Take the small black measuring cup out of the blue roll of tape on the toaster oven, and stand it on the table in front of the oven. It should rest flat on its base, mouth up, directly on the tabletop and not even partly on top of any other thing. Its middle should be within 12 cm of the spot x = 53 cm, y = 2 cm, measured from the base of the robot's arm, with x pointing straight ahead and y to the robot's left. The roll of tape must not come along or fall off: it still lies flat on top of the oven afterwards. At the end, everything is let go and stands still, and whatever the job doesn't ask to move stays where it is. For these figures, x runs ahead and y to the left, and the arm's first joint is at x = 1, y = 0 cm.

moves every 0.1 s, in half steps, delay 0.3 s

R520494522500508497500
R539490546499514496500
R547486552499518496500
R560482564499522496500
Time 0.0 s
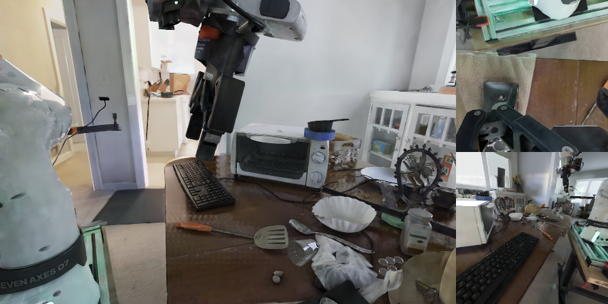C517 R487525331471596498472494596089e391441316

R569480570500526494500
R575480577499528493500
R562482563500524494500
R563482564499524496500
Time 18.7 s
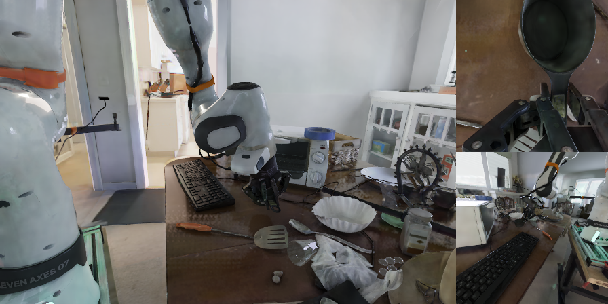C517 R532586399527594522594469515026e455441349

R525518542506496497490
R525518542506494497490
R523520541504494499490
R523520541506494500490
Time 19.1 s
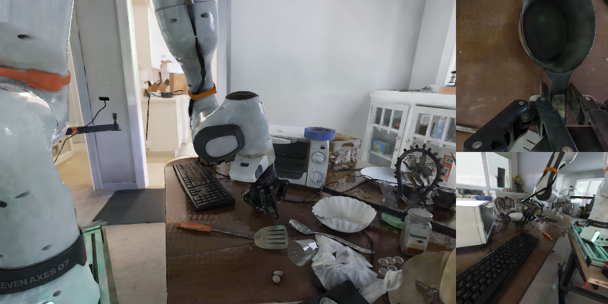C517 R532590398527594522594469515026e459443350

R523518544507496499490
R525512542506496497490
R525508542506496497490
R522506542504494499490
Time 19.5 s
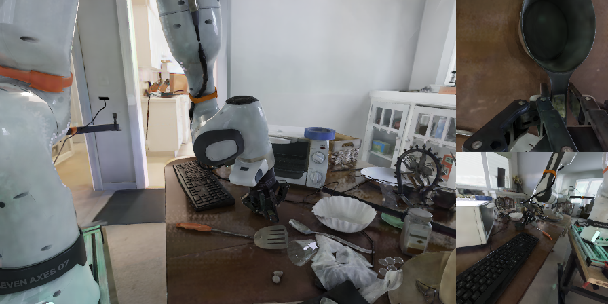C517 R532592398527594522594469515026e462445350

R520506544504494499490
R519506542506494500490
R519506542506494500490
R518506538506496500490
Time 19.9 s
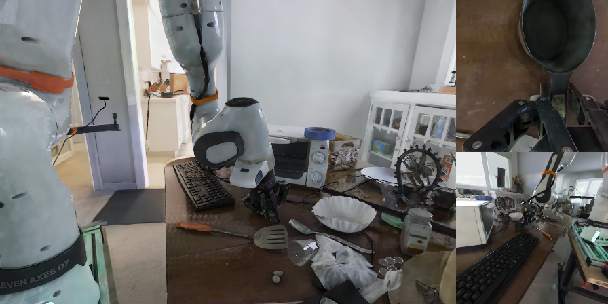C517 R532592398528594522594469515026e463446350

R516504526
R511502512
R506500503
hold
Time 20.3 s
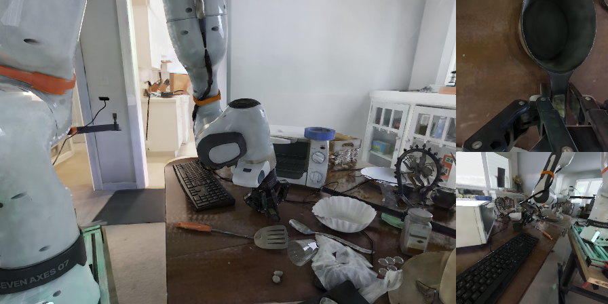C517 R534593403527593525594468516026e465447350

R496498496
R494498497
R494498497
R494498497
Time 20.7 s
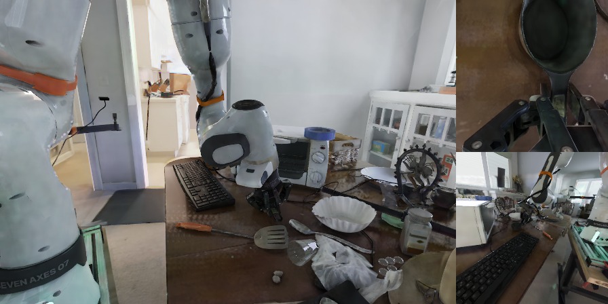C517 R535593404527593525594468516026e466448350

R494498497
R494498497
R494498497
R494498497
R494498497
R494498497
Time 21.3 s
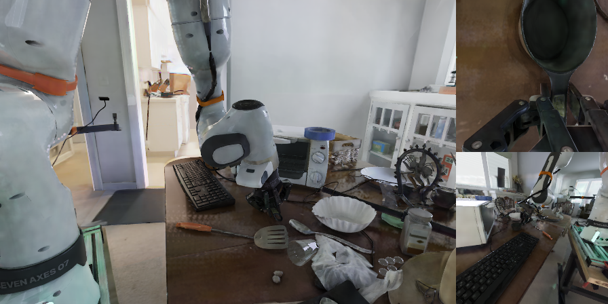C517 R535593404527593525593468516026e466448350

R494498497
R496498496
R497498497
hold
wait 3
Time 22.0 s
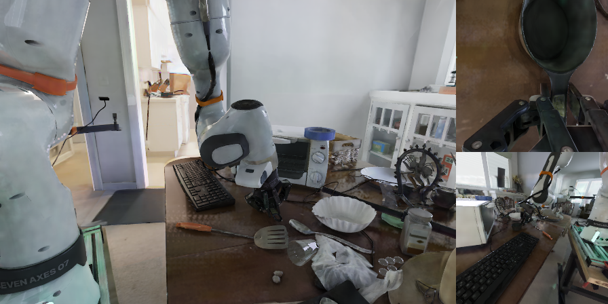C517 R535593403527593525593468517026e466447350

hold
R501498501500500500528
R501498501500500500528
R501498501500500500528
R501498501500500500520
R501498501500500500512
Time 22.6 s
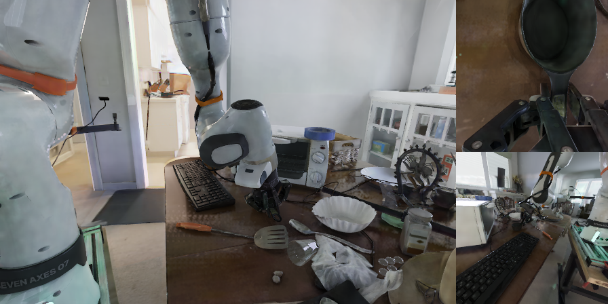C517 R534593403527593525593468516033e466447350

hold
hold
hold
hold
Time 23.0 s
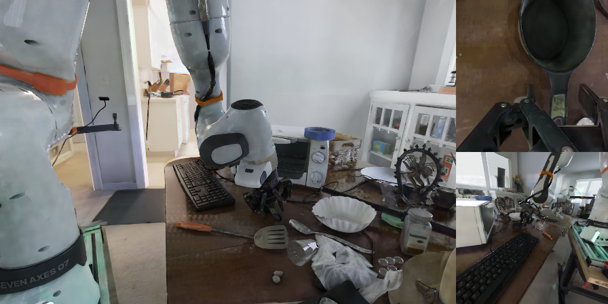C517 R534593403527593525593468516054e466447350

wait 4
R493478495
R488456489
R481424482
R474400475
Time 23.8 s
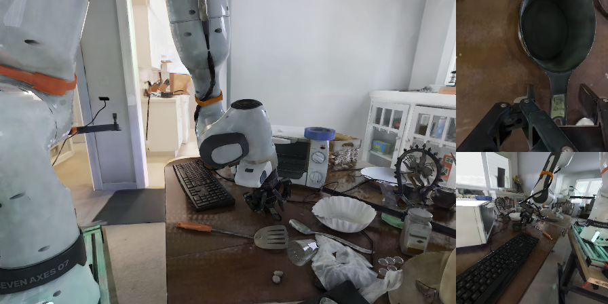C517 R534593403527593525593469516054e464446350

R473390473
R474388475
R478422479
R485456484
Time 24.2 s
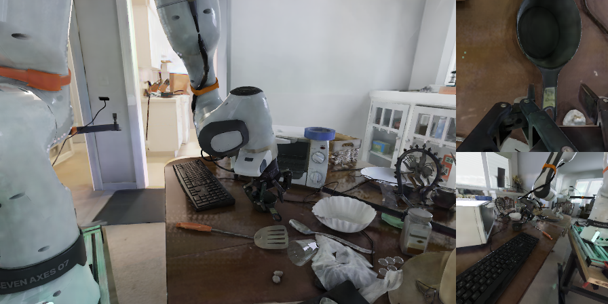C517 R533582402526593525593469517054e455441347

R489486485
R495502491
R497506494
R500506497
